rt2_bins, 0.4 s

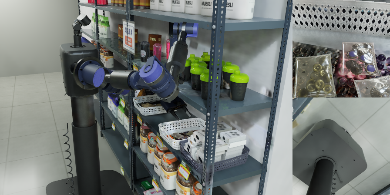R 281 -543 427, -2 2 -100, -70 -72 -1, 90. L 550 -198 136, 18 -89 -42, -98 -19 -1, 90. Camera -294 -1656 876, 35 87 -34, 93 -37 0

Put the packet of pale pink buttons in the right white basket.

0 128 128 128 128 128 128 1 164 214 105 133 128 144 0
